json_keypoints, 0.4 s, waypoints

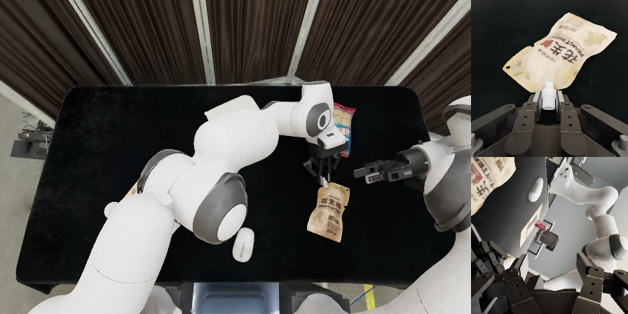R 393 -350 173, -28 95 -14, -48 -1 87, 61. L 429 -286 23, -62 -25 -74, -38 93 0, 18. Camera 173 0 857, 36 2 -93, 4 -100 -1
{"right": {"points": [426.5, -464.2, 189.6, 412.5, -349.6, 137.5, 373.4, -350.7, 208.1]}, "left": {"points": [503.4, -256.1, 112.4, 421.7, -268.6, 23.2, 436.3, -304.1, 23.1]}}

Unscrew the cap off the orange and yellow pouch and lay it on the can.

{"right": {"points": [426.7, -464.1, 189.7, 412.7, -349.6, 137.7, 373.6, -350.8, 208.3]}, "left": {"points": [493.8, -232.7, 179.7, 420.9, -258.1, 87.3, 429.4, -276.4, 87.8]}}
